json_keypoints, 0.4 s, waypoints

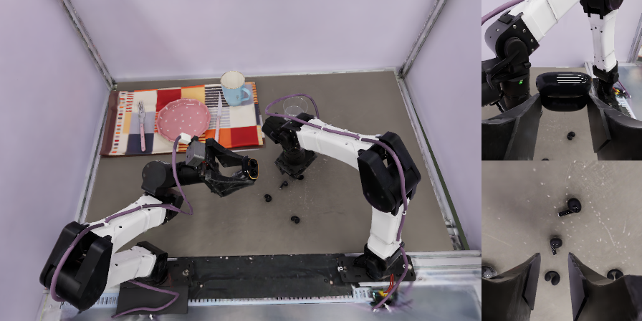R 280 -89 59, 18 -18 -97, -73 -69 -1, 34. L 173 38 288, 0 -97 25, -100 0 1, 54. Camera -179 29 951, 50 3 -87, -1 -100 -5
{"right": {"points": [258.4, -67.2, 174.7, 299.0, -70.3, 58.7, 260.1, -107.1, 58.4]}, "left": {"points": [173.2, 154.1, 257.9, 136.5, 38.0, 288.4, 210.2, 37.9, 287.4]}}

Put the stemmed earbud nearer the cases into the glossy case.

{"right": {"points": [259.4, -65.4, 155.1, 294.4, -63.8, 37.2, 255.8, -101.1, 37.5]}, "left": {"points": [173.0, 154.1, 258.2, 156.3, 38.0, 288.3, 189.2, 37.8, 287.9]}}
